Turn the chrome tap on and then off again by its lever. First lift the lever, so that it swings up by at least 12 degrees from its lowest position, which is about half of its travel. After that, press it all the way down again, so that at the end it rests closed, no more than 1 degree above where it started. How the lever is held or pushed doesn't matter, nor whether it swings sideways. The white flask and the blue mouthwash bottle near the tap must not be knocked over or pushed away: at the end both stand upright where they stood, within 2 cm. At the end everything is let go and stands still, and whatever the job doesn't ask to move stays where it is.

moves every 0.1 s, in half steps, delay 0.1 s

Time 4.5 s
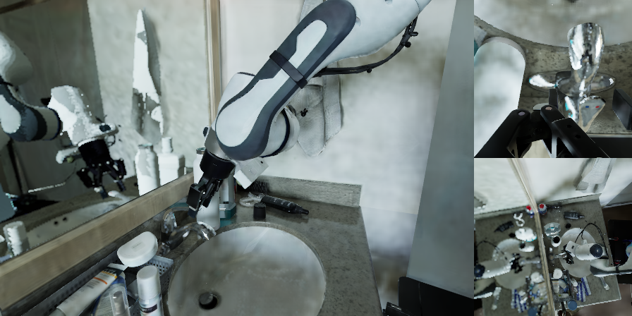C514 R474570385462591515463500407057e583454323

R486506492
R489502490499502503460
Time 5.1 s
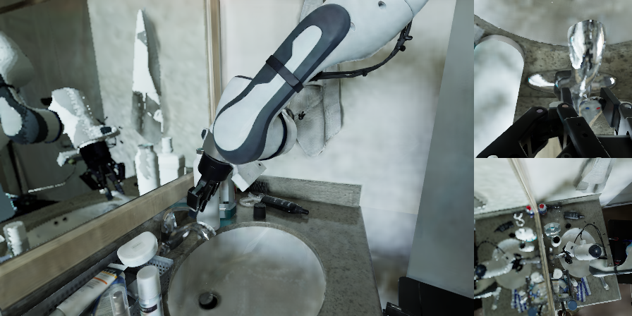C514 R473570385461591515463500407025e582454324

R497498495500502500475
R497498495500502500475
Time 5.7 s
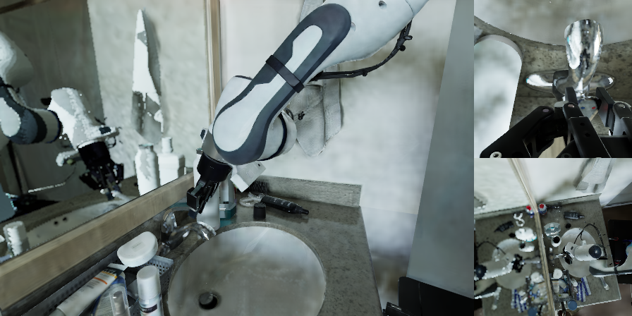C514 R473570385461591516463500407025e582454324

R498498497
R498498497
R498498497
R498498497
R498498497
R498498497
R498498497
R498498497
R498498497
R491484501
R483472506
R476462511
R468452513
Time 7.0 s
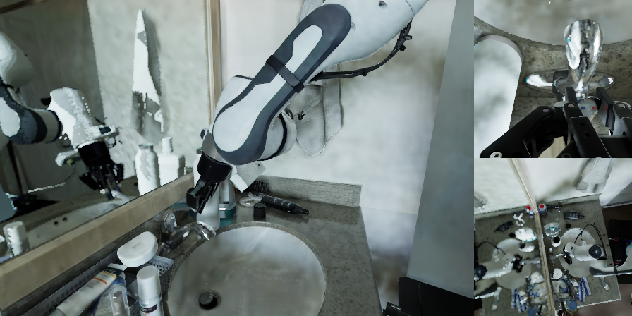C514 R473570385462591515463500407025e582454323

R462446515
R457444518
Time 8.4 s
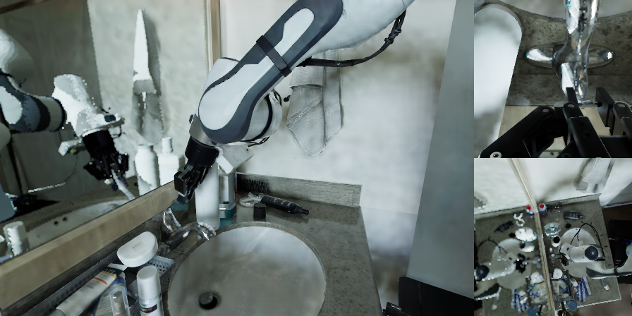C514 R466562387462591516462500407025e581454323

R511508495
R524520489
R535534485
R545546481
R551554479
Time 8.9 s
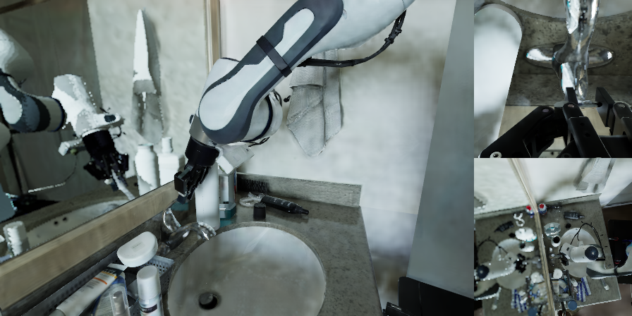C514 R466562387461590517462500407025e582454323

R554560477
R554566477
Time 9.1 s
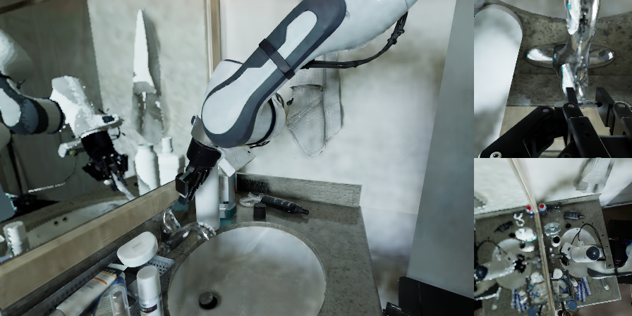C514 R467563387460590517462501408025e582454323

R554572477
R553576476
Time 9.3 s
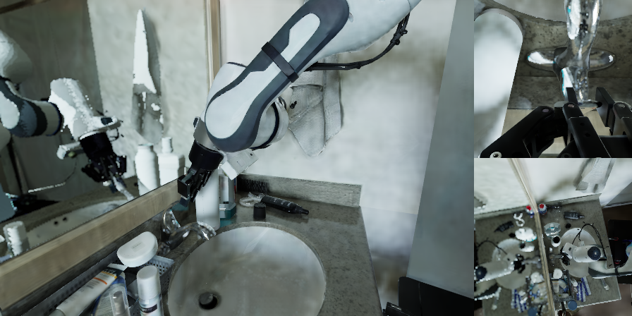C514 R468564386460590518462501408025e582454323

R550578478
R545572481
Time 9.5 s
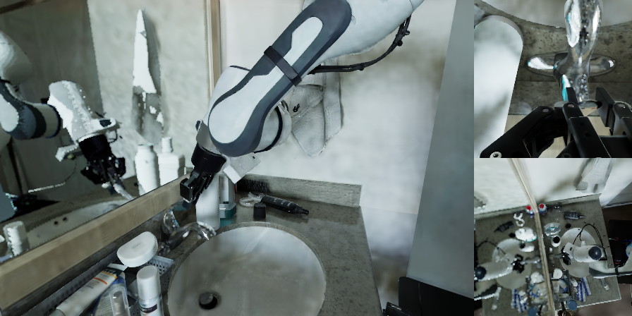C514 R470566386460590518461501408025e582454323

R539568482
R533564484
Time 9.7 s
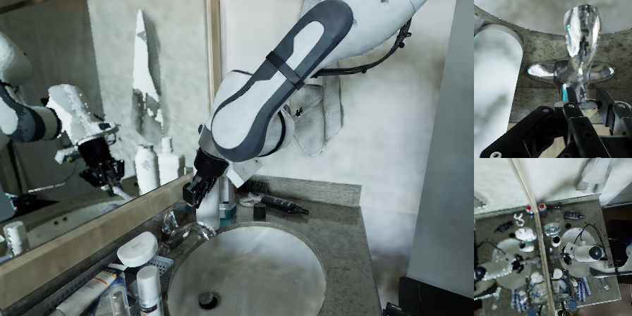C514 R471568385461590518461501408025e582454323

R531562485
R529560486
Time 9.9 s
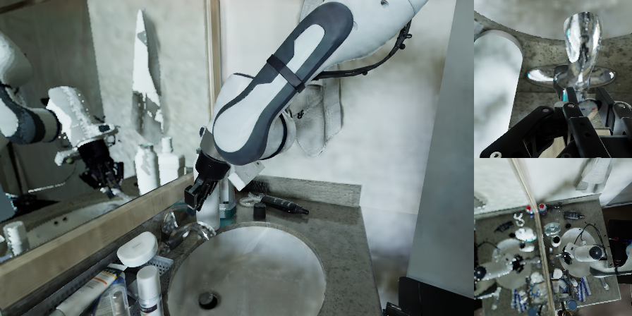C514 R472570385461590517461501408025e582454323

R527558487
R526556488
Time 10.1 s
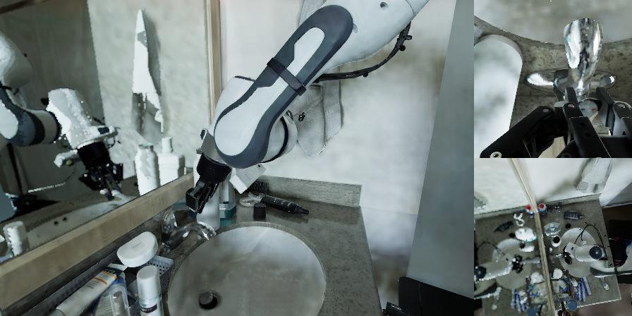C514 R473571384461591517461501408025e582454323

R524550489
R523550488
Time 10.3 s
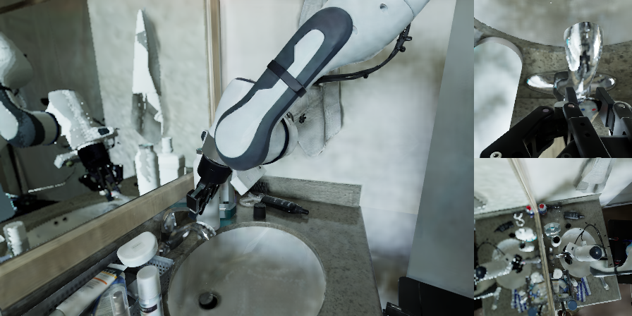C514 R473571384461590517461501408025e582454323

R523550488
R523550488
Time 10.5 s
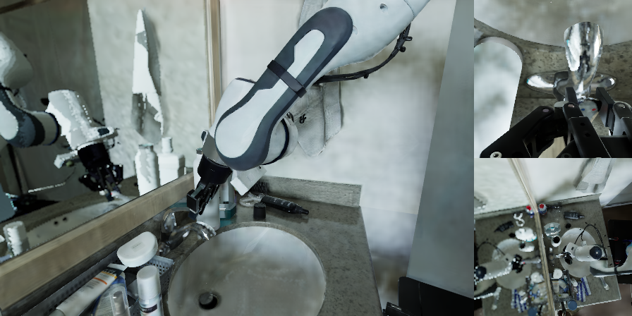C514 R473571384461590517461501408025e582454323

R523550488
R523550488
R523550488
R523550488
R516534492497498499514
R508518495497498499513
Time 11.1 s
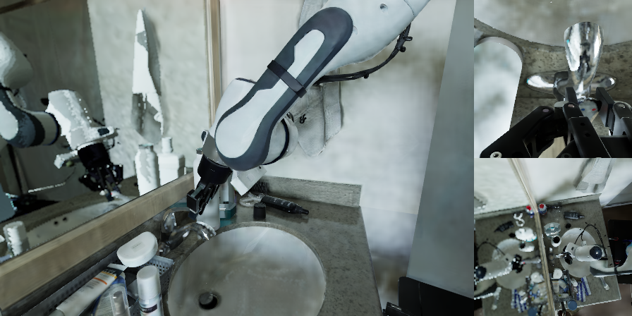C514 R473571384461590517461501408025e582454323

R508518495497498499533
R510516496497498499526
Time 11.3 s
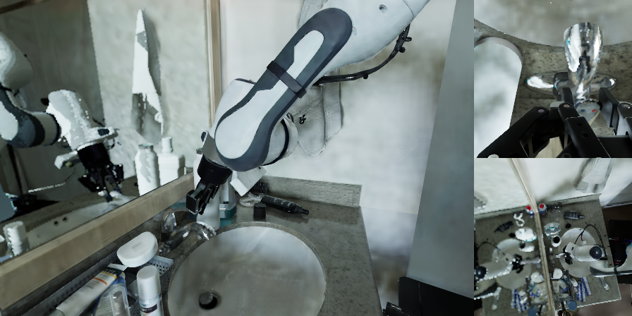C514 R472572384461590517462501408041e581454323

R511514495497498499517
R516512495497498499507
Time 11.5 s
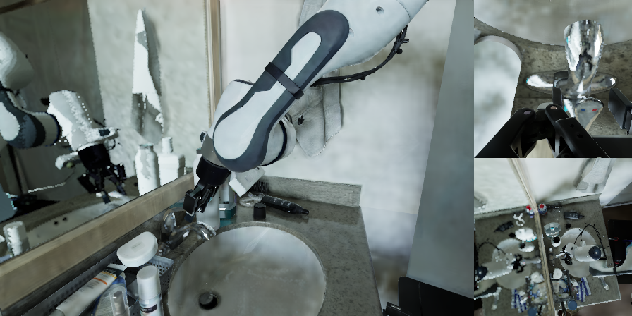C514 R472572385461590517462501408058e581455324

R517512494
R519512493
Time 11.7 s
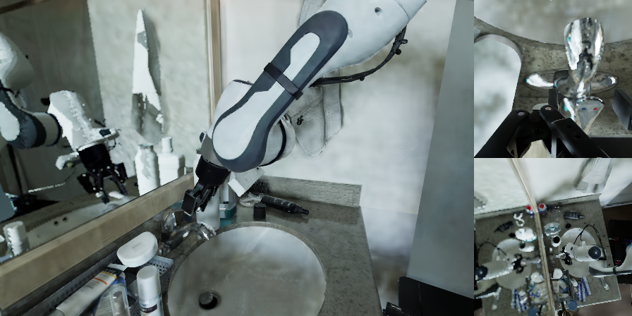C514 R472572385461590517462501408058e581455324

R519512493
R517508494
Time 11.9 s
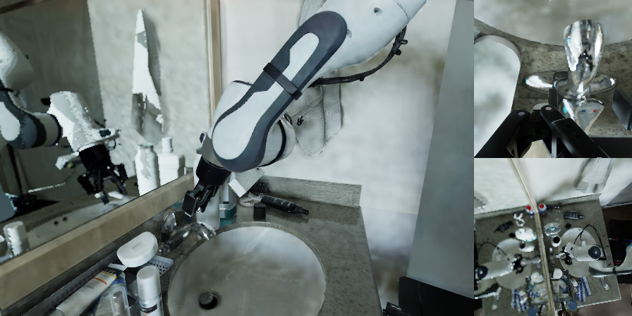C514 R472573385461591516462500407058e581455324

R513504494
R510500496
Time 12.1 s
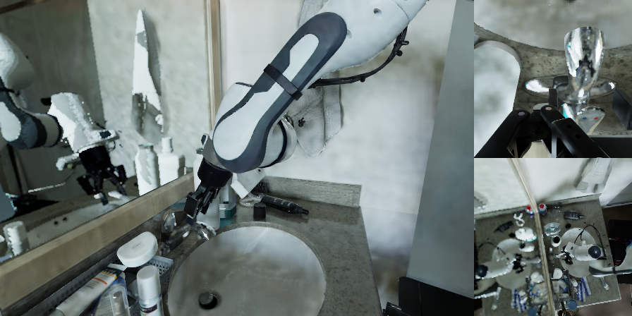C514 R473574384461591516462500407058e581455324

R505496497
R515468493
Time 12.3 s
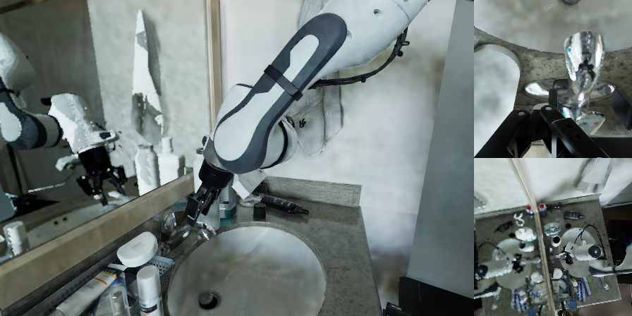C514 R474574384462591515463500407058e581455324

R526440488
R539412482
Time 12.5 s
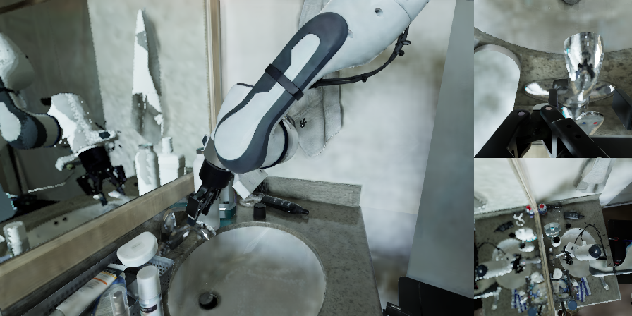C514 R474572384461591516462500407058e583454323

R552394474
R553404471
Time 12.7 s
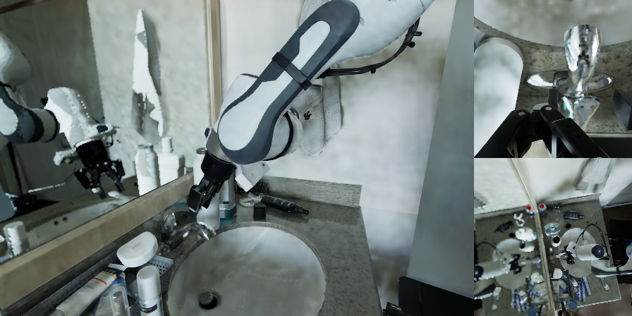C514 R476565383460590517462500407058e587451320

R549420473
R539452480
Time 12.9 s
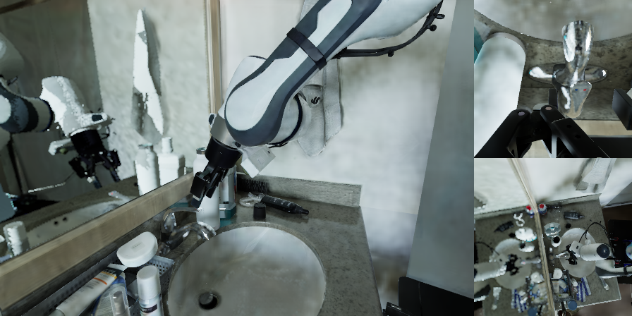C514 R479558382459590517463501407058e592449317

R526480486
R516496492
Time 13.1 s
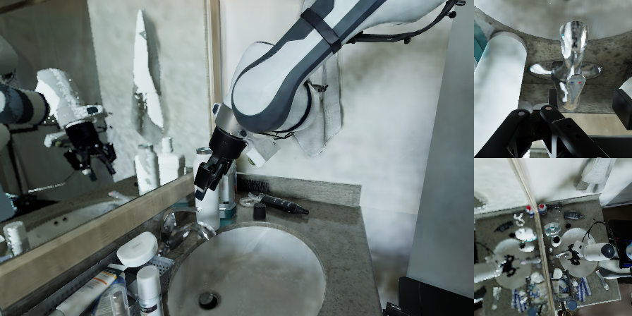C514 R481555380459590517463501407058e595448314

R510504496
R506504498
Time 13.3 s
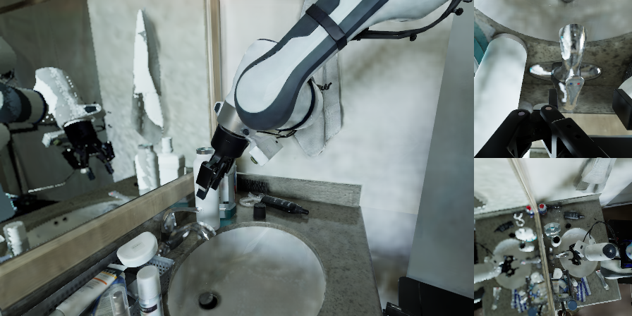C514 R482555380460590517463501407058e596447314

R504502500
hold
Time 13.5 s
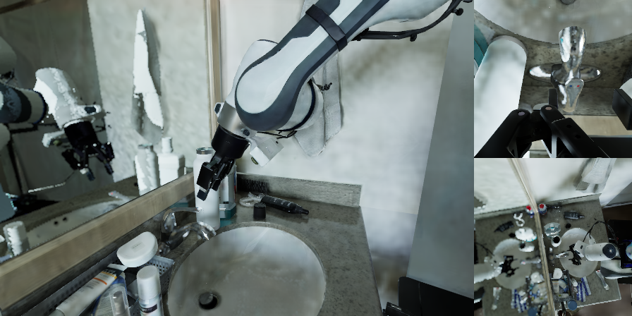C514 R482555380460590516463500407058e596447314

hold
R498496501
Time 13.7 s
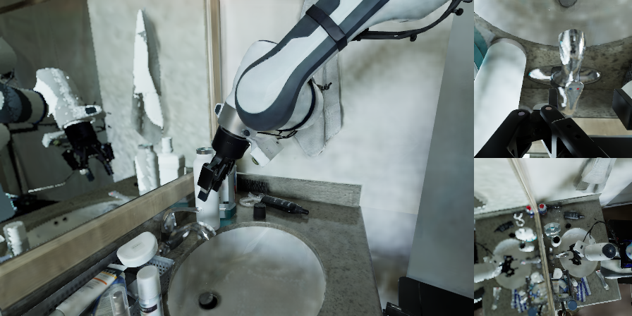C514 R483556380461591516463500407058e596447314

R497494502
R497496502
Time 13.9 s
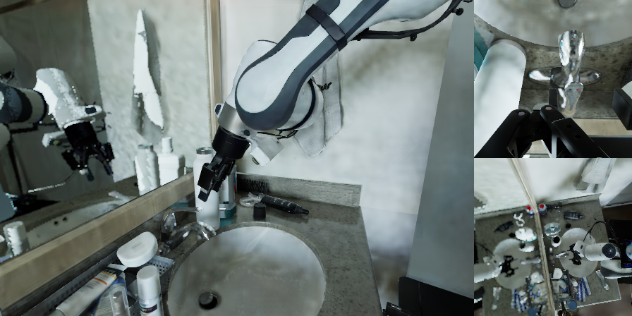C514 R482556380461591516463500407058e596447314

R498496504
R498500501
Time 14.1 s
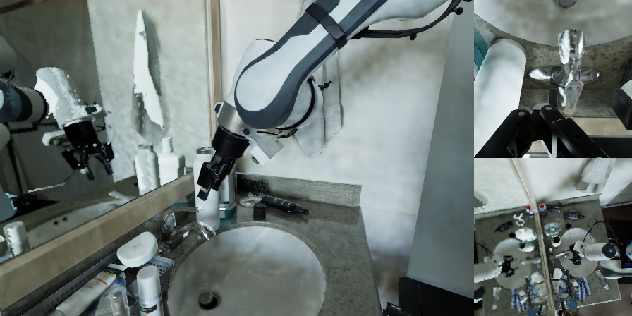C514 R482555380461591516462500407058e596447314

hold
hold
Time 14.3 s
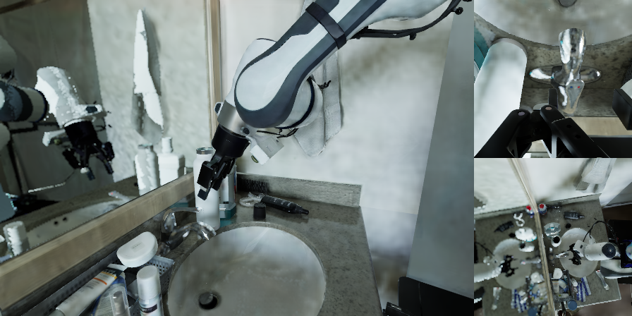C514 R482555380461591516462500407058e596447314

hold
hold
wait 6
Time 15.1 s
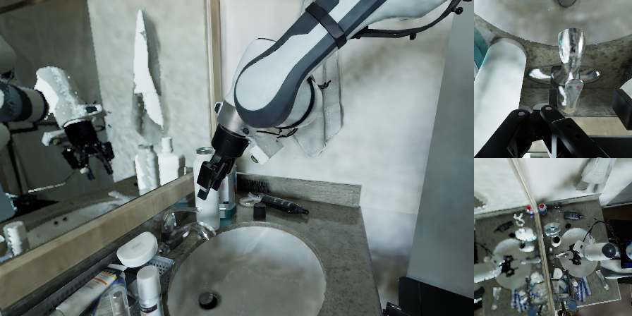C514 R482555380461591516462500407058e596447314

hold
hold
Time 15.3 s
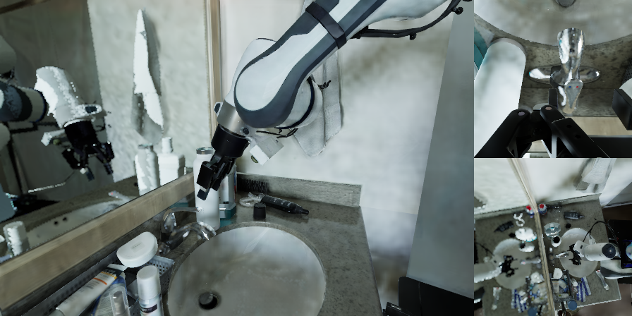C514 R482555380461591516462500407058e596447314

hold
hold
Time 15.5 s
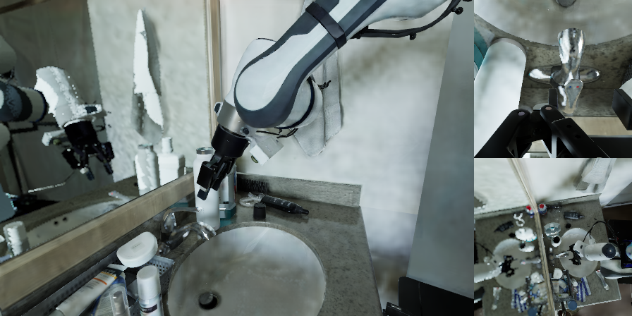C514 R482555380461591516462500407058e596447314

done
